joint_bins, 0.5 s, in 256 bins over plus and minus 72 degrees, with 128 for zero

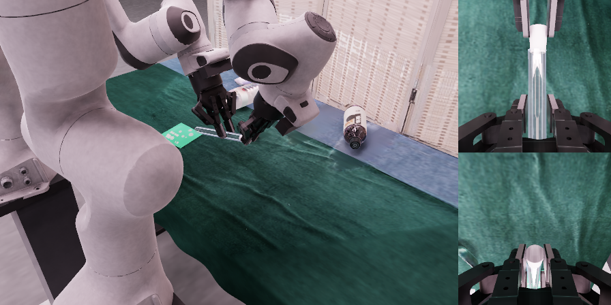R joints 9 -6 -4 -153 46 140 13, 397 -143 149, -1 47 -88, -100 0 0, 17. L joints -31 7 -1 -143 -69 150 75, 399 -52 127, -1 -54 -84, -100 0 0, 19. Camera -159 -675 639, 55 60 -57, 74 -68 0

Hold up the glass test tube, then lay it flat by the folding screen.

130 129 129 128 130 130 128 0 128 128 128 128 128 128 128 0
